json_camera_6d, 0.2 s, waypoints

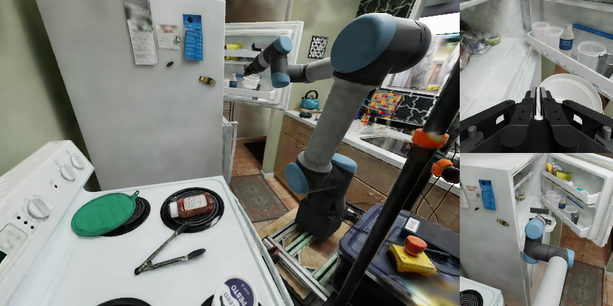R 96 -437 1012, -44 3 90, 89 -15 44, 5. Camera 531, 6 -89 -45
{"arm": {"position": [0.096, -0.437, 1.012], "rotation": [-0.144, -0.989, -0.037, 0.887, -0.146, 0.439], "gripper": 0.005}}

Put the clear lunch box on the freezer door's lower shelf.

{"arm": {"position": [0.185, -0.474, 1.117], "rotation": [-0.110, -0.991, -0.070, 0.917, -0.128, 0.378], "gripper": 0.000}}
